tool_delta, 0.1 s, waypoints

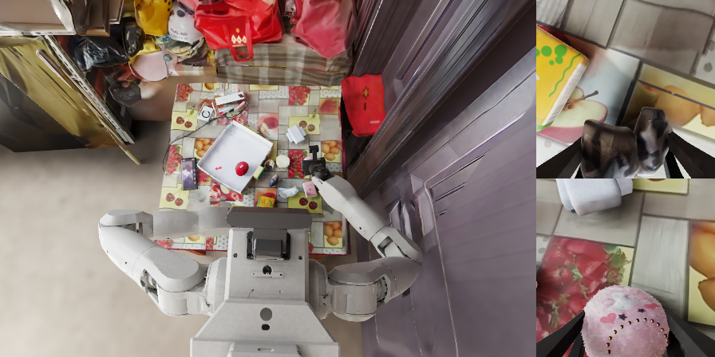R 210 1385 550, -9 77 63, 99 0 14, 62. L -31 1391 260, 40 90 14, 32 1 -95, 55. Camera 1416, 0 95 32, 100 0 0

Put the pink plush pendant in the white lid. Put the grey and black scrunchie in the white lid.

R501499500501500500488 L498501500500499501484
